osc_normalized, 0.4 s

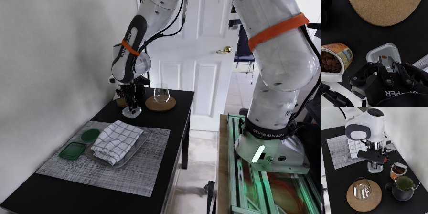R 575 -148 28, -1 1 -100, -77 64 2, 23. Camera 170 510 521, 29 -79 -54, -95 -31 -5

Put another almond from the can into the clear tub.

[0.006, -0.008, 0.174, -0.008, 0.007, 0.010, 0.35]
